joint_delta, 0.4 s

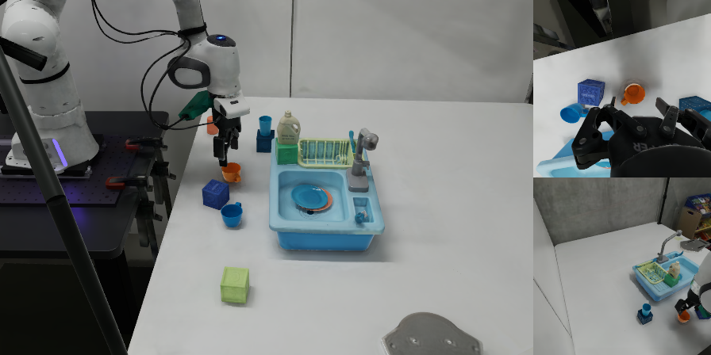R joints 22 29 -3 -148 24 176 11, 404 98 76, 0 1 -100, 27 96 1, 87. Camera 536 -1041 846, -2 81 -59, 100 2 0

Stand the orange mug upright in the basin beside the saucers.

R499499500499499500500501
